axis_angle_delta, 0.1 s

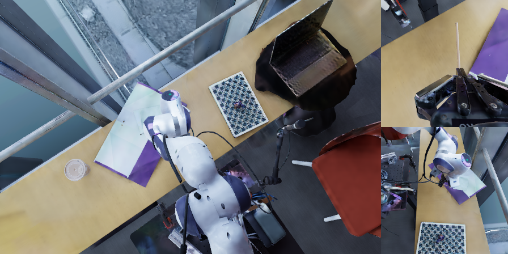R 571 -75 69, -37 25 -89, 51 86 3, 3. Camera 425 -52 1430, 12 -10 -99, -54 -84 1

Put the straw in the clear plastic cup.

position: -0.7 0.7 2.0; rotation: -0.71 -0.23 -0.66 2.3; gripper: 0.0
